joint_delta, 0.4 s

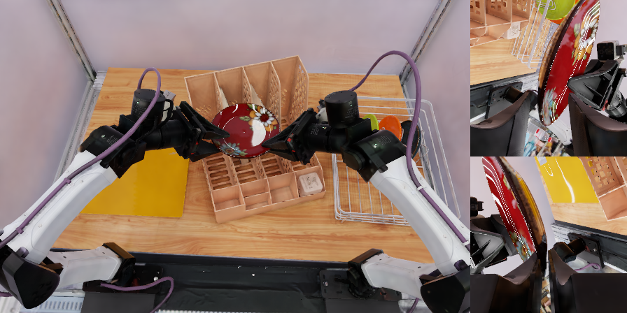R joints 29 66 69 -38 -24 76, 238 -62 310, 46 71 -53, -32 -42 -85, 7. L joints -32 66 69 -36 19 -78, 242 52 316, 49 -70 -52, 31 -41 86, 36. Camera -189 -7 953, 52 3 -85, 3 -100 -2

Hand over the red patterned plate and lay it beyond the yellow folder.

R500500500500500500493 L494499485505497496491
